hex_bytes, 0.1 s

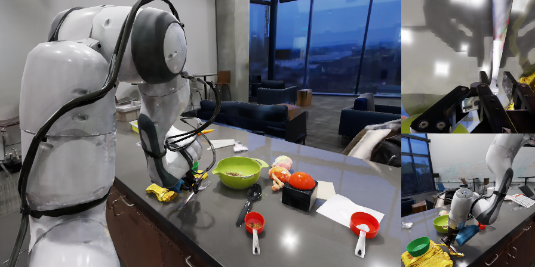R -60 506 777, 25 91 33, -79 0 61, 26. Camera 537, -2 32 95, 100 6 0

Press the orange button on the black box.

7B87FA77B800800800B54
